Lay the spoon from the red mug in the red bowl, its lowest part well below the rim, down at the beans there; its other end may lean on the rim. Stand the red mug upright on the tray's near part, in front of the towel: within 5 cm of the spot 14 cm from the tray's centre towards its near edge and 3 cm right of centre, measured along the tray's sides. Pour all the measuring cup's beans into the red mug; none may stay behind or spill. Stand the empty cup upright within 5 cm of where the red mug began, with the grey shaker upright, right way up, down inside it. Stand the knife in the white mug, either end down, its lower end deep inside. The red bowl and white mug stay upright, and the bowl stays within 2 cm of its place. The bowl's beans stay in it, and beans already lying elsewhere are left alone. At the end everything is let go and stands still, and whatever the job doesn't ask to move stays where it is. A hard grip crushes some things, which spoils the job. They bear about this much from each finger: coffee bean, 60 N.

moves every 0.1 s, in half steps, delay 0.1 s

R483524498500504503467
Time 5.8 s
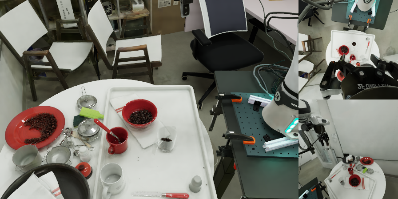C545 R517570401511599505512503401083e629499387

R466550498500508506467
R449572496500512508470
R457560495500512506480
R456564494500512506489
R449564493499514507500
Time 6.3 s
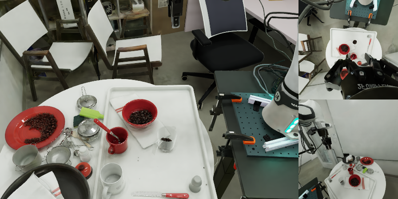C545 R512578401509599505508504400050e625498388

R442572492499516510500
R456556491499512507500
R454560490499514507500
R450562489500514508500
R443572490499516510500
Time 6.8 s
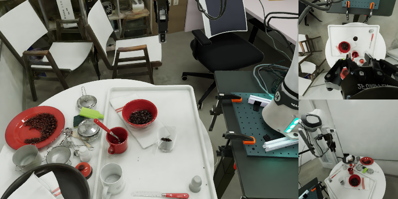C545 R504590401506600505501505400050e618498388

R457556490499512507500
R455560493499514507500
R450564491499514510500
R442572492499516510500
R456556491499512507500
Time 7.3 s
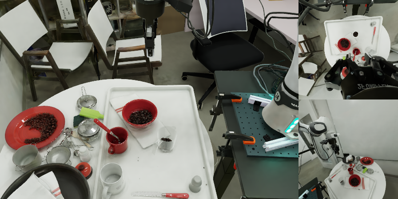C545 R496601400501600505494505400050e610499388

R453560491499514507500
R447562491497514509500
R440570493499516510500
R453554494499512507500
R450560494499514507500
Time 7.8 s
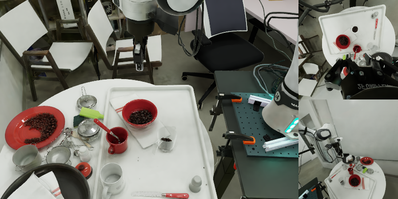C545 R489613399498600505487505401050e600500388

R443562493499514510500
R435568493499516510500
R448552494499512507500
R443558496499512507500
R436560495500514508500
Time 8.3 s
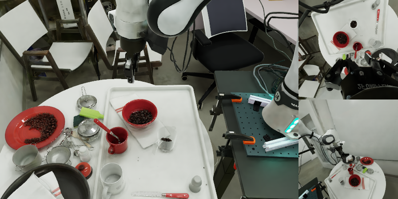C545 R482625399494600505480504402050e590503389

R431570495500516511500
R445554494502512507500
R442560494502512507500
R436562495503512508500
R429570496502514510500
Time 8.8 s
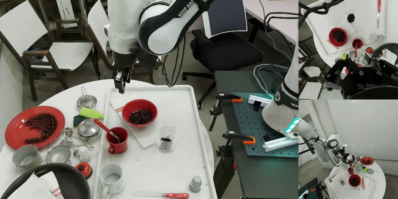C545 R474636398490599505472502404050e579508389

R443554499503510508500
R441560499503510508500
R436562500503512508500
R431570500505514510500
R443554501504510507500
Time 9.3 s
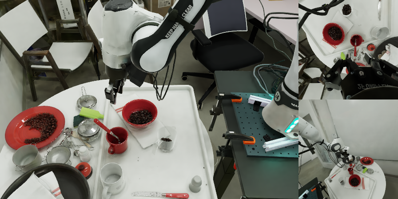C545 R466648397487599505465500406050e569515389

R444562504504510507500
R441568504504510507500
R439572506505510510500
R448560506504508507500
R456556505504506507500
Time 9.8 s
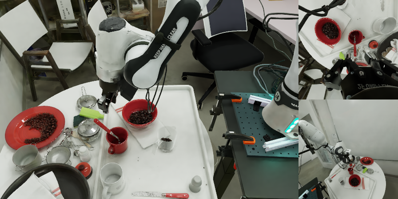C545 R458660396484599507460500409050e559523388

R462548508504504504500
R466540509504502504500
R469536509
R472530506503502506500
R475524506
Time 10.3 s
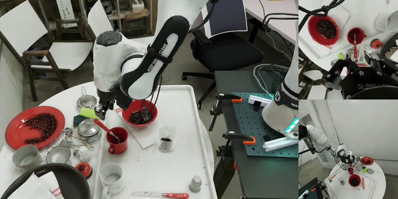C545 R455669397484598507458500409050e553530388

R478520506
R478518506
R478518506
R478518506
R480512506
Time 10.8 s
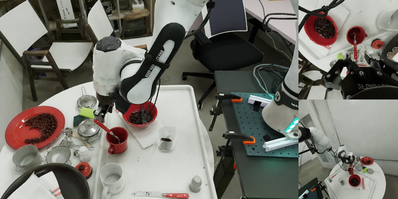C545 R454673397483598507458499409050e551533388

R483506506
R485502505
R486498506
R486498506
R486498506
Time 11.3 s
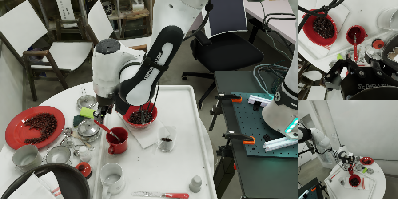C545 R453674397483598507458499409050e550535388

R489500503
R493500502
R496502502
hold
hold
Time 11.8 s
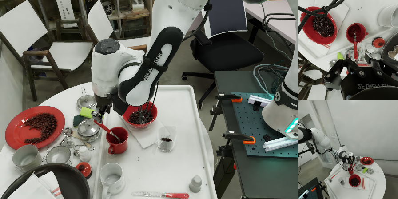C545 R451674398481598508457500410050e549535387

hold
R496522502
R494540503
R492550503
R490554505
R487548505
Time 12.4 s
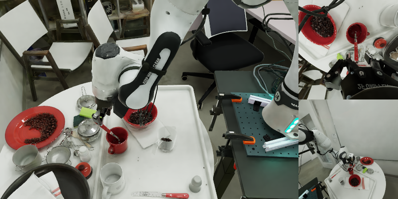C545 R451679398482598509457500410050e548538387

R487540505
R487530505
R489522503
R492518503
R492518503
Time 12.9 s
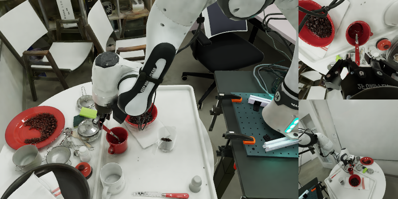C545 R449686398482598509458500409050e544544387

R493518504
R494518503
R494512503
R497508503
R497502503
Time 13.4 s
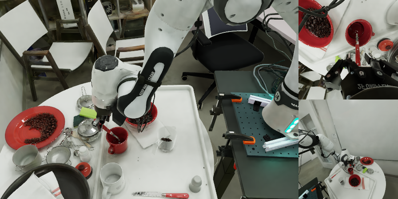C545 R449689399481598509458501409050e543547387

hold
hold
hold
hold
hold
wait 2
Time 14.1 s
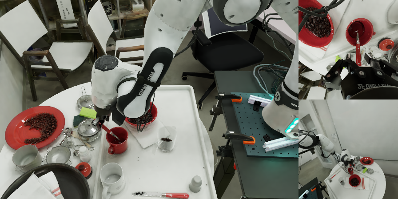C545 R448689400481598509457501410050e543547388

R500500494
R501500493
R500500494
hold
R501500499500500500460
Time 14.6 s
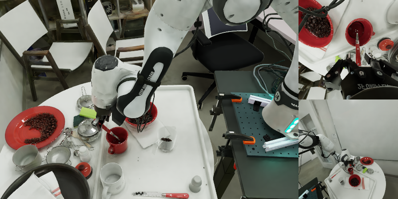C545 R448689399481598509457500410050e543547388

R500500500500500500460
R500500500500500500460
R500500500500500500463
R500500500500500500473
R500500500500500500483
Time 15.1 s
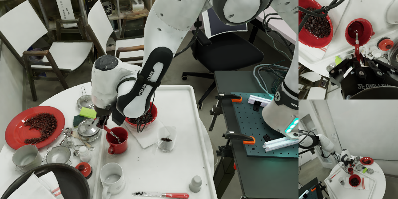C545 R448689399481598509457500410017e543547388

R500500500500500500484
R500500500500500500484
R500500500500500500484
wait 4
R492456503
R482410508500498497490
R473376511494498483490
R475356515488498469490
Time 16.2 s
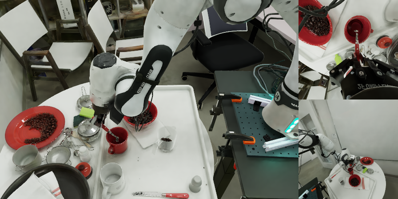C545 R446685399481598508457499410016e544546389

R494376538482500461490
R513406562481500459490
R536460578484500465490
R549502582487498473490
R553528578490498479490
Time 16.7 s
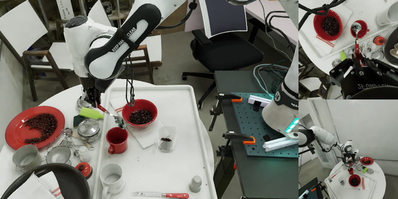C545 R446666408502600499457500410016e547540396

R539528548493498485490
R538528547494500486490
R541524550493500485490
R548522562494500483490
R538516553494500486490
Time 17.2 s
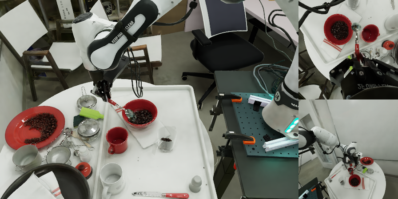C545 R454671420510599495457500410016e547543403

R540520557494500486490
R541526558494500486490
R543532560494500486490
R535528550495500487490
R525534538497500489490
